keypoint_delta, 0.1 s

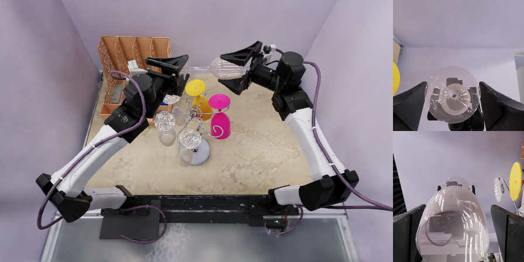R 85 494 498, -83 2 56, 0 100 -4, 89. L -42 489 496, 34 2 94, 2 -100 2, 69. Camera 951, 0 87 49, 100 0 0

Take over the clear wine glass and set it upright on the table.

R500497502503537502501455506 L500499499500542500501460501
